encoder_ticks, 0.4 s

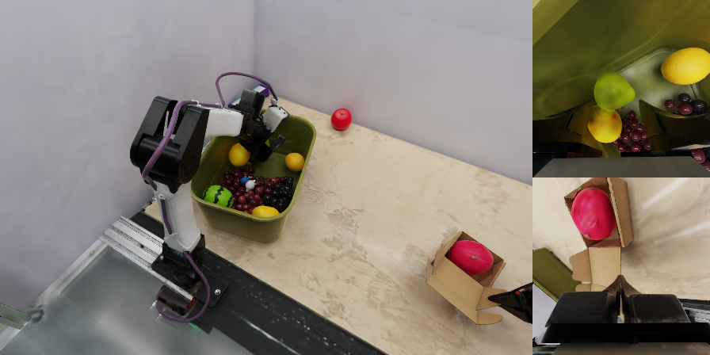R joints -21 81 55 -47 -25 17, 270 -324 110, 39 29 -88, -48 -75 -46, 1. L joints 7 100 62 -13 3 24, 421 360 76, 62 1 -78, -25 -95 -21, 85. Camera -133 13 741, 55 31 -78, 50 -87 1
1805,2972,2669,1517,1768,2243,1,2128,3183,2751,1901,2087,2326,85

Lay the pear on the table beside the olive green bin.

1797,3075,2782,1400,1764,2242,0,2123,3218,2764,1944,2073,2316,86
